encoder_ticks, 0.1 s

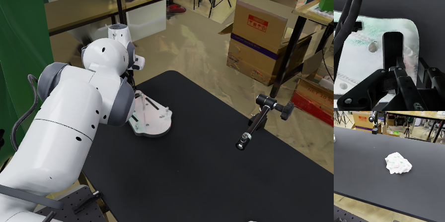R joints 40 68 21 -54 -23 121 56, 492 615 39, 1 0 -100, -6 100 0, 22. Camera 114 -258 817, 41 60 -68, 83 -56 0
2504,2827,2286,1433,1789,3425,2682,22

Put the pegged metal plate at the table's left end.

2520,2869,2285,1481,1795,3408,2685,0
